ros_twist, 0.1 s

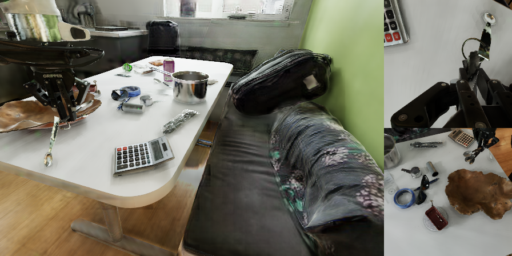R 390 3 98, 0 -2 -100, -74 67 -1, 19. Camera 266 -499 319, 67 54 -50, 65 -76 4

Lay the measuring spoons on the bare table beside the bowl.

twist: {linear: {x: 0.024, y: -0.040, z: -0.085}, angular: {x: 0.05, y: -0.06, z: 0.00}}
gripper: {position: 0.000}
